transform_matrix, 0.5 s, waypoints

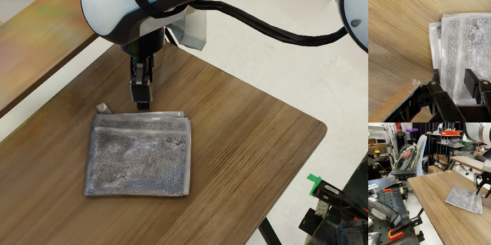R 697 -93 67, -7 9 -99, -59 80 11, 39. Camera 236 379 831, 38 -48 -79, -78 -62 0
matrix: -0.801 -0.595 -0.066 0.697 -0.598 0.796 0.089 -0.093 -0.001 0.111 -0.994 0.067; gripper: 0.039

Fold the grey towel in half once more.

matrix: -0.787 -0.613 -0.065 0.710 -0.616 0.784 0.077 -0.097 0.004 0.101 -0.995 0.015; gripper: 0.038
